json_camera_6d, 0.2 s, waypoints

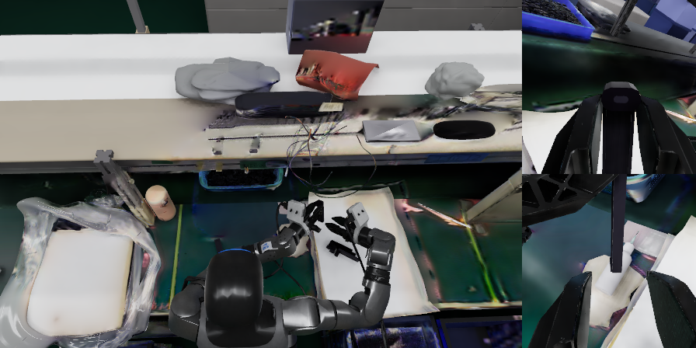R 219 149 991, -70 -24 67, 70 -39 59, 32. L 175 98 988, 64 -60 47, 71 23 -67, 20. Camera 1101, 1 -51 -86
{"right": {"position": [0.219, 0.149, 0.991], "rotation": [-0.120, -0.890, -0.440, 0.704, -0.389, 0.594], "gripper": 0.032}, "left": {"position": [0.175, 0.098, 0.988], "rotation": [-0.296, -0.765, -0.572, 0.709, 0.226, -0.668], "gripper": 0.020}}

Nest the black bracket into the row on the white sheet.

{"right": {"position": [0.206, 0.152, 1.007], "rotation": [-0.130, -0.891, -0.436, 0.705, -0.392, 0.591], "gripper": 0.033}, "left": {"position": [0.176, 0.098, 0.988], "rotation": [-0.295, -0.767, -0.570, 0.706, 0.227, -0.670], "gripper": 0.000}}
